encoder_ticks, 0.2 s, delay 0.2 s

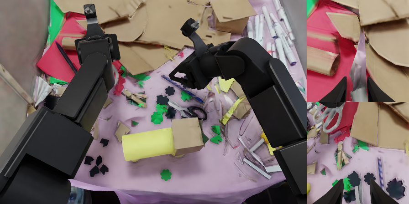R joints -50 13 36 -53 -58 28 66, 592 -41 111, 20 64 -74, 74 -60 -31, 33. L joints 56 -2 -44 32 42 31 -39, 705 167 52, 63 14 -76, 21 -98 -1, 26. Camera 288 38 657, 38 -3 -92, -1 -100 3
1474,2193,2461,1447,1390,2370,2794,33,2690,2022,1543,2413,2530,2400,1602,26

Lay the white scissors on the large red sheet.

1425,2161,2583,1517,1579,2377,2714,37,2700,2045,1558,2335,2546,2368,1645,21
